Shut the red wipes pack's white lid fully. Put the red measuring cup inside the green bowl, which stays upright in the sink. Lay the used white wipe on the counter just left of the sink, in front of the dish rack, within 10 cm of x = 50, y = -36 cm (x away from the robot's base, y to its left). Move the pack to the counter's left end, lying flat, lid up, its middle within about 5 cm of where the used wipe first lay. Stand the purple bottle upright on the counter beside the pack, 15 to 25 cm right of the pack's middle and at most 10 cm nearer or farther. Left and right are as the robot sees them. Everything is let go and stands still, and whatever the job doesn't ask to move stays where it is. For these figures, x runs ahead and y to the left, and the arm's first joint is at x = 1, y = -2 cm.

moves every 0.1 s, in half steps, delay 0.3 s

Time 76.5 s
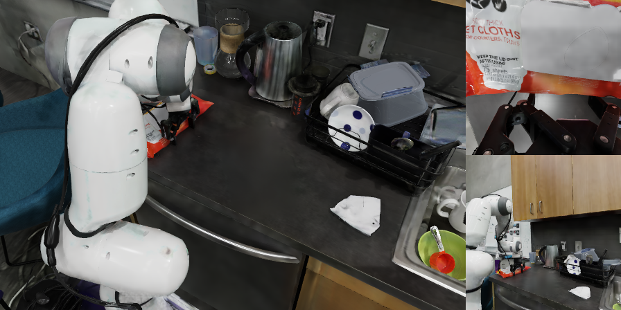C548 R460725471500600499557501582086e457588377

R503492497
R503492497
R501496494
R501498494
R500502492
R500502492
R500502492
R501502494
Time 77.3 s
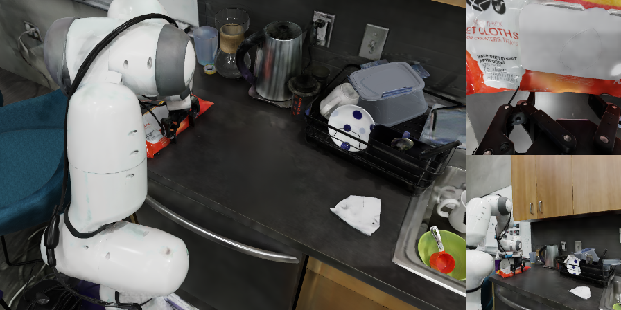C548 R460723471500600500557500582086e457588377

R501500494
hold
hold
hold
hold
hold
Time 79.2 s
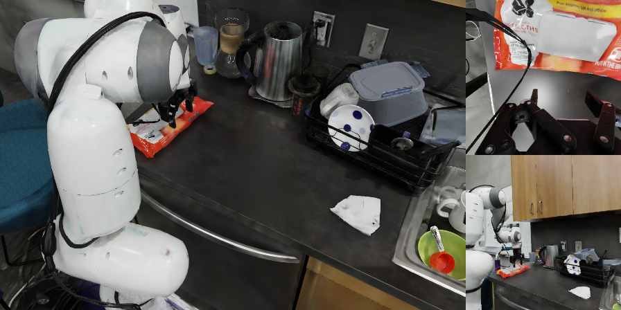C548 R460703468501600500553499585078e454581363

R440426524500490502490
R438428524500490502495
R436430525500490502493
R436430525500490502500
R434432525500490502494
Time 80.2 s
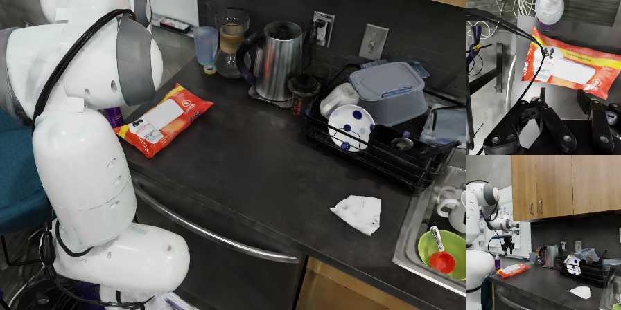C548 R438676471501600500541500591055e448578356

R418456533500492502500
R417466537500490502500
R437482536
R442494541498494501500
R448502543498494500500
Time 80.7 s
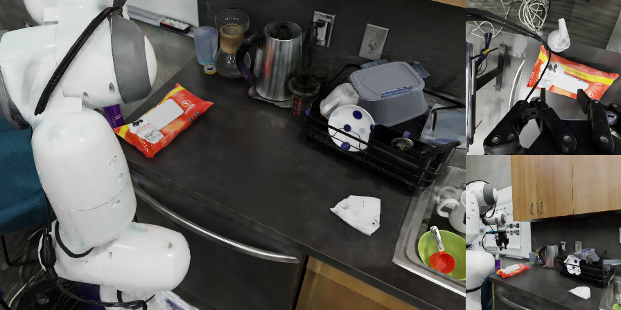C548 R425665472501600501533499594055e446578356

R450504545498494500500
R456504543
R463506540499496498500
R470506538500496498500
R474508537
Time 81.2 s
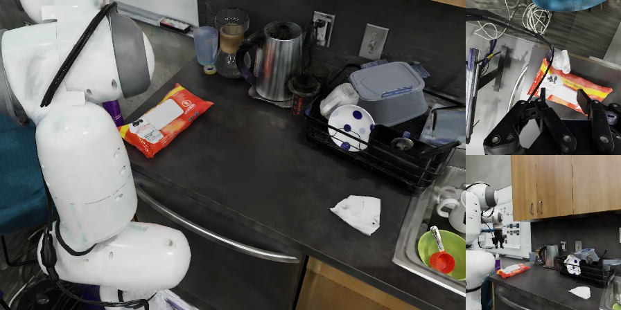C548 R414662474499600500527500596055e445579359

R475508535500498498500
R477508535500498498500
R477508535499496498500
R477508533
R484508531
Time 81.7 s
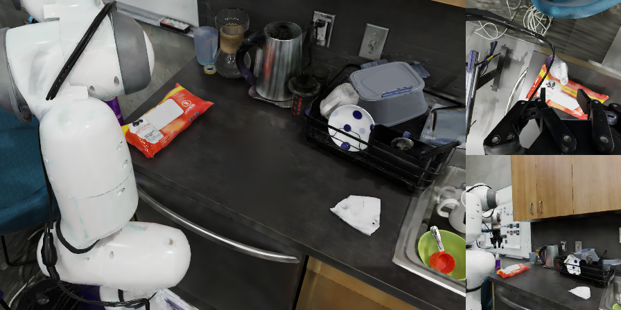C548 R410662476499600500523500597055e445580362

R488510530
R493508527
R495508528
R496508526
R496508526
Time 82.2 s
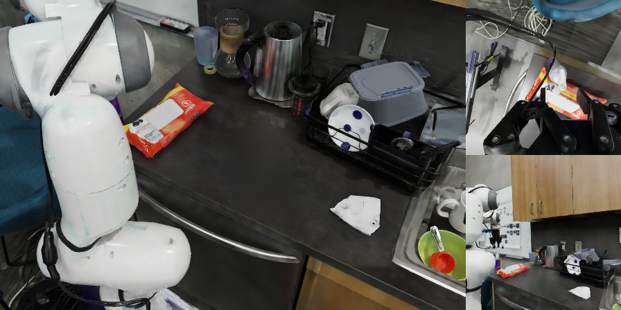C548 R407662477499600500521500598055e444581364

R494508523
R494506517
R496504509
hold
hold
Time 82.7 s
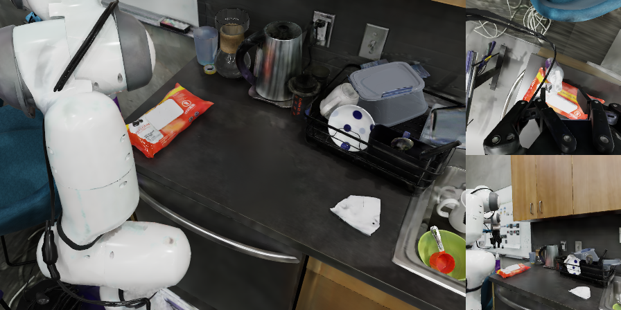C548 R407663480500600500521500598055e444582366

R501496496
R501496494
R501498494
R501498494
R503498495
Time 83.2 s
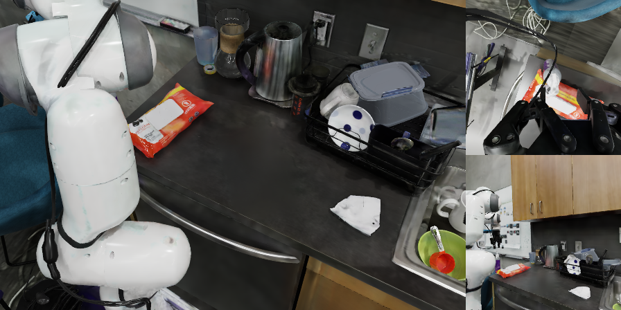C548 R406663481500600500522500598055e444583368

R503498495
R503498495
R503498495
R503498495
R503500497
R503502497
R503504497
R503504497
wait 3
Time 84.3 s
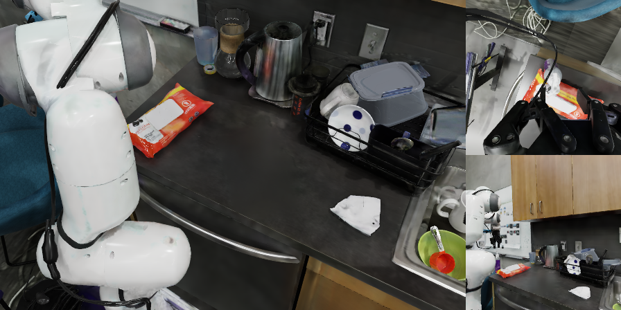C548 R406663481501600499521500598055e444582368

hold
R501500504
R504522501
R507542496
R508568494
R508582494
R505582497
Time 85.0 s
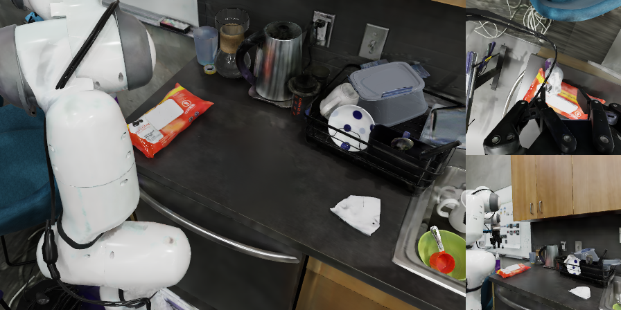C548 R407664480501600499522501598055e444582367

R502578500
R499554506
R496544509
R495538511
R495528513
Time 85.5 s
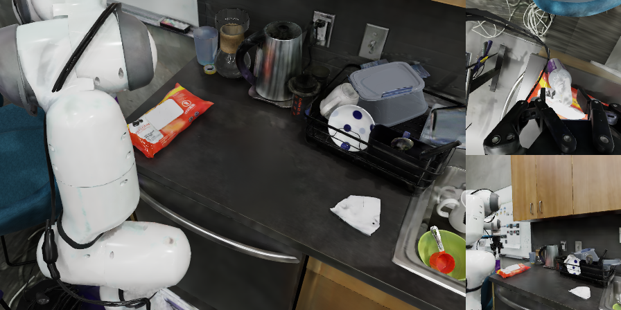C548 R408677478501600499522501598055e445582368

R495520513
R494514515
R494510515
R494508515502500500460
R494510515502500500460
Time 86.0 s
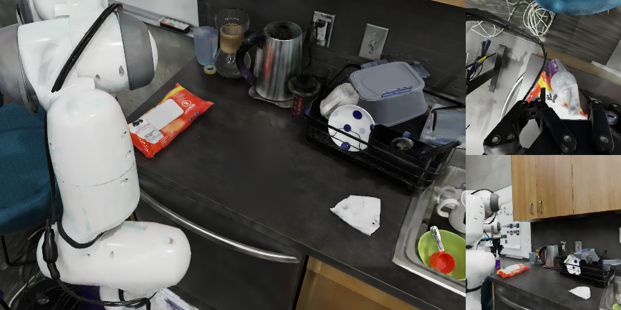C548 R408682477501600499521501598055e445583368

R495508513502500500460
R495506511500500500460
R496502507500500500467
R496500507500500500474
R497500505500500500474
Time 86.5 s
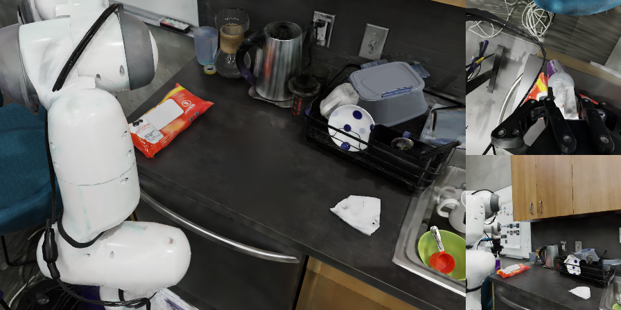C548 R408683478501600500521500598030e445583369

R497500505500500500474
R497500503
hold
hold
hold
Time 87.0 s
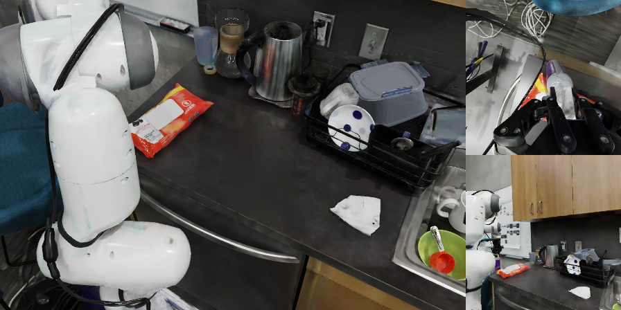C548 R408683479501600500522500598026e445583369

R499486498
R499470498
R500456498
R501442496
R503448495
R504458491
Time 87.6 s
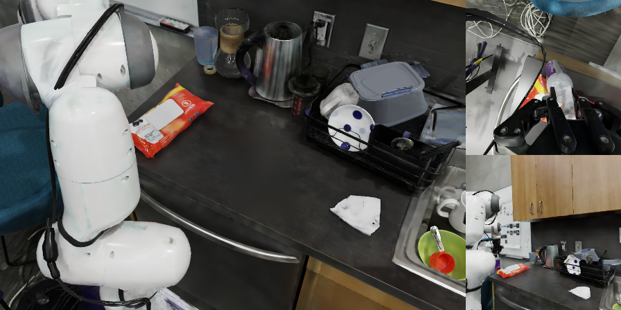C548 R408683480500600501521499598026e445584370

R503470486
R504476484
R504478484
R504478484
R503478486
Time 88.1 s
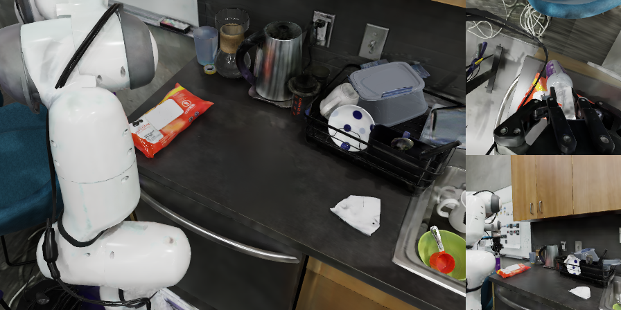C548 R407679481501600501522499598026e444583370

R503482488
R500488490
R502496492
R501502494
R503506497
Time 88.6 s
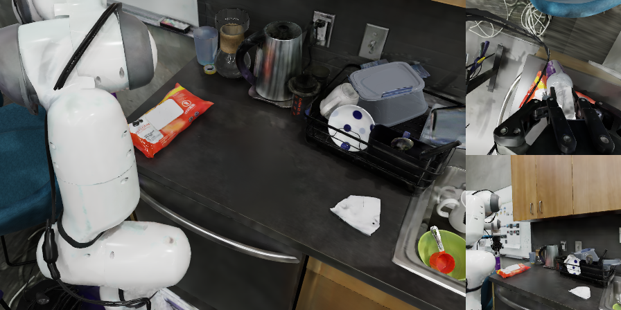C548 R408676480501600500522499598026e444583369

R503508497
R502506499
hold
hold
hold
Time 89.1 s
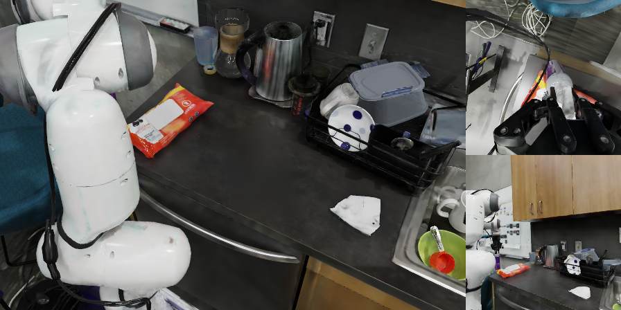C548 R408676479501600500522500597026e444583368

hold
hold
hold
hold
hold
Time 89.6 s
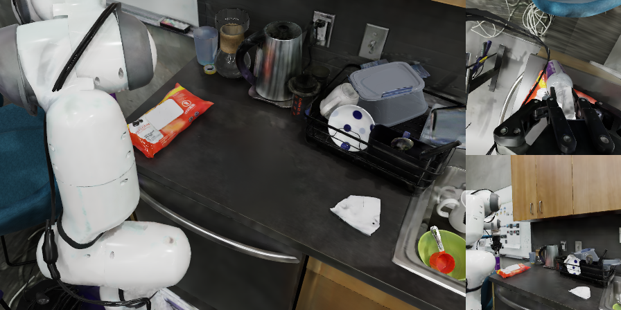C548 R408676479501600500521500598026e444583368

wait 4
R516484494
R532466489
R552450482
R566438475
R577440465
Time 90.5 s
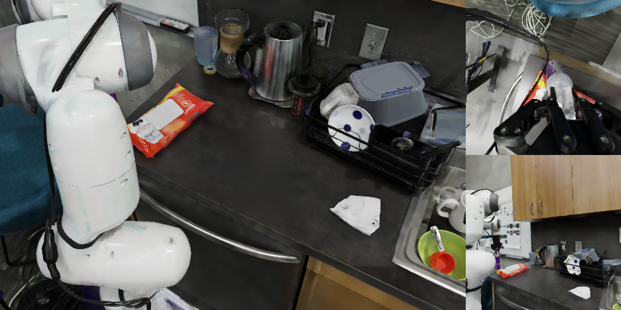C548 R408675479500600500521499598026e445582367

R580446460
R585460457
R587470458
R589482458
R589490458
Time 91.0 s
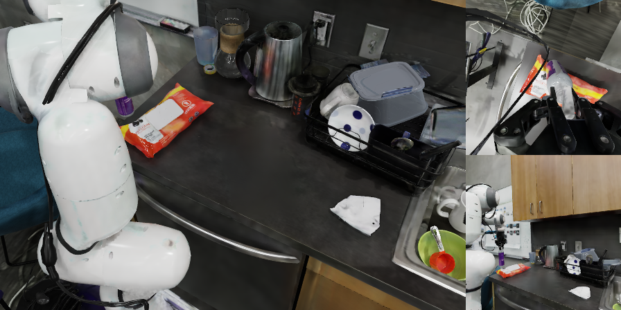C548 R421665477500600502522498598026e446579360

R589498458
R589502458
R586508460
R585512464
R584516467
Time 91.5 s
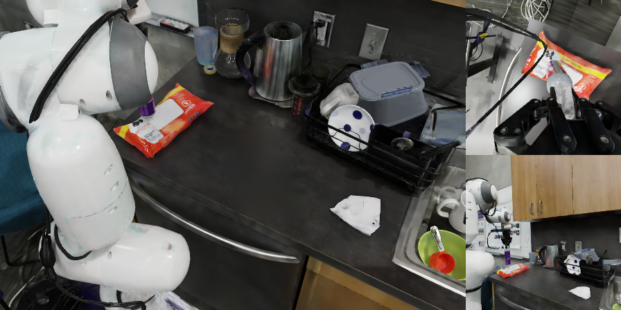C548 R438662471500600502522498598026e448577352

R583520471
R582524475
R582526475
R582528477
R582530477
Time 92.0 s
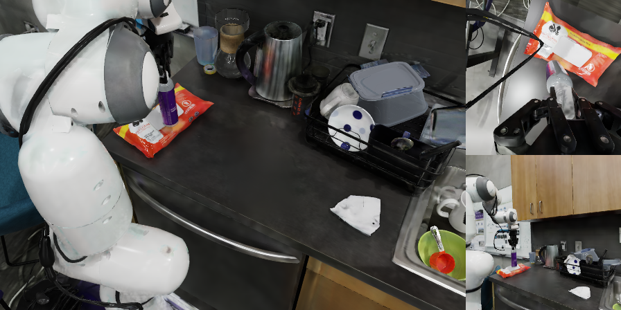C548 R455665465500600500522500598026e449576347

R581530479
R581530479
R575532481
R565532485
R548526489
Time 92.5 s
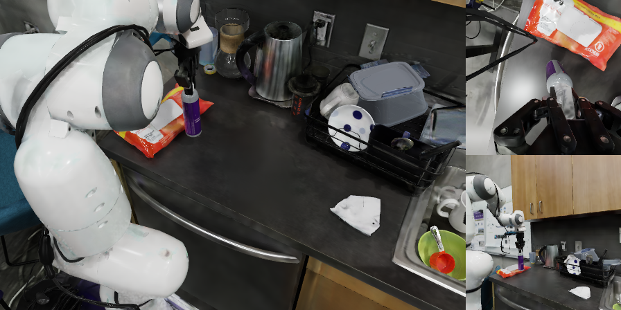C548 R472671460500600500522500598026e451576345

R532528496
R520530501
R516532504
R513530505
R510528509
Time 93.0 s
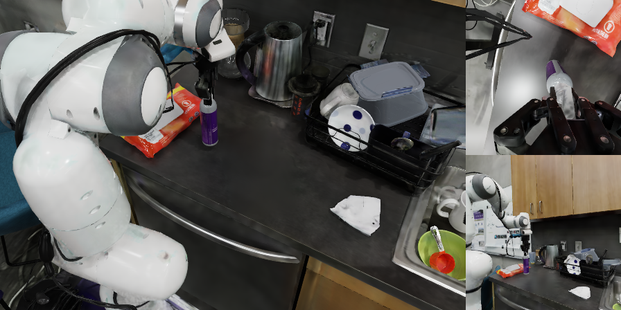C548 R483676457500600501522499597026e452576345

R508526510
R507526512
R507526512
R507524512
R507520512
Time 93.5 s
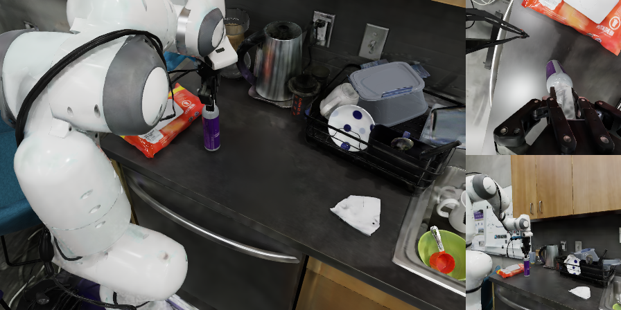C548 R484680456500600501522499597026e453576346

R507514512
R507510512
R505506512
R505506512
R505506512
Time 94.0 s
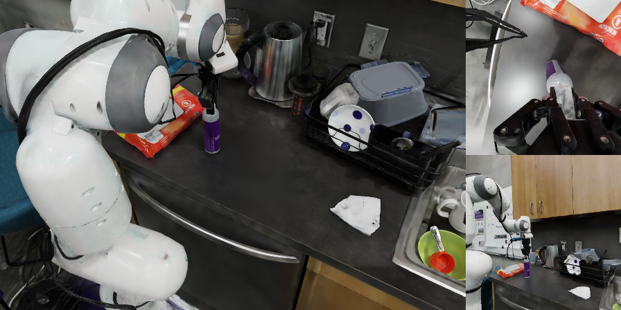C548 R484683456500600501522499597026e453576347

R506504510
R506504510
R504502507
R501502504
hold
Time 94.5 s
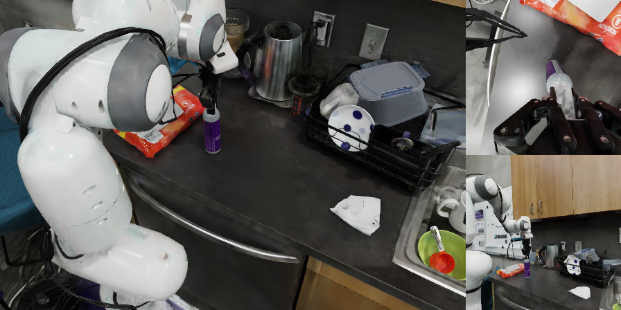C548 R485683457500600501522499598026e454576348

R499502498
R497502495
R497502495
R497502495
R497502495
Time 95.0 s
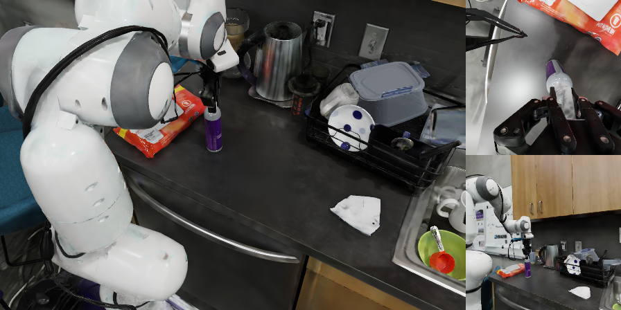C548 R485683458501600501521499598026e454576349

R497502495
R497502495
R497502495498500501529
R498502493498500501529
R498502493498500501529
R500500500500500500521
R500496502502500500512
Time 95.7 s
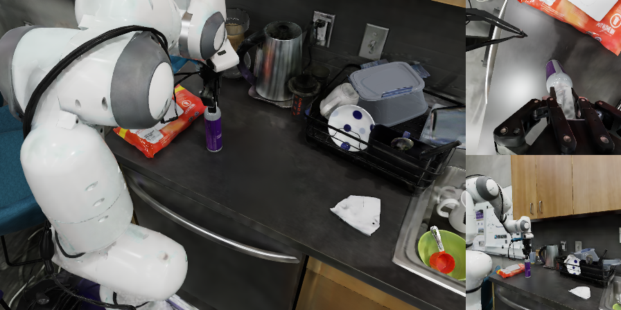C548 R485684458501600500521499598030e454576349

R501494502
R501494502
R501494502
R500494502
R500496502
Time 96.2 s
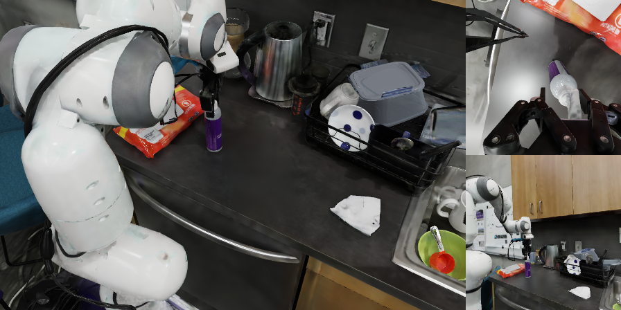C548 R485684457500600499521501598056e454576349

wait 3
R498478500
R498460500
R499436498
R497420495
R496412493
R496410493
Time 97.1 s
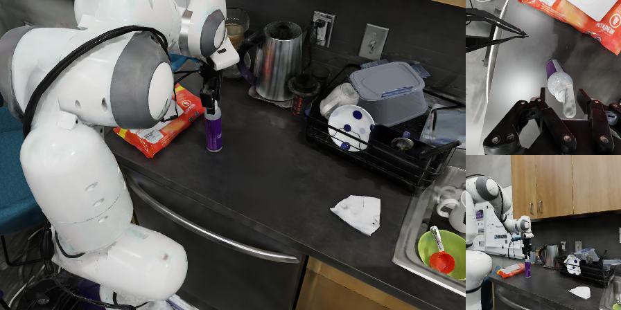C548 R485681458501600501521499598056e454576348

R496420493
R497430495
R497456497
R497478497
R497496497
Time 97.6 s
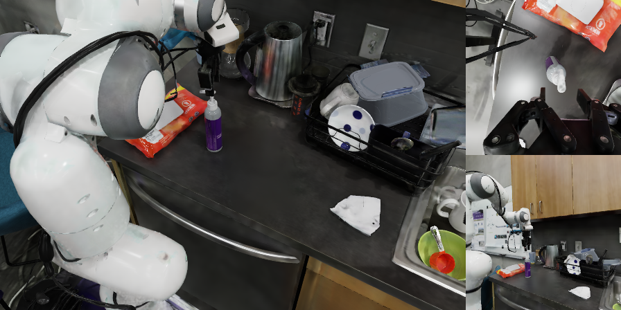C548 R485665458501600501522498598056e452575344

R497504497
R497504497
R497504497
R498504500
hold
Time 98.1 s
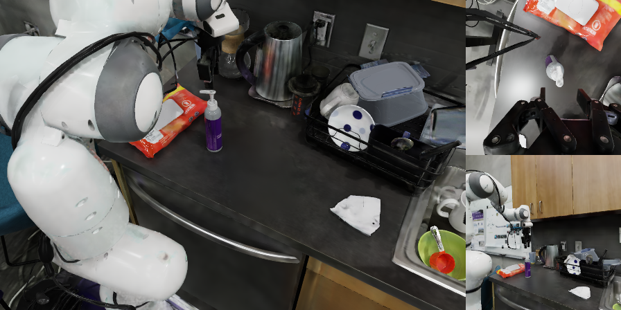C548 R485661458501600501522498598056e452575342

hold
R501502504
R501502502
hold
hold
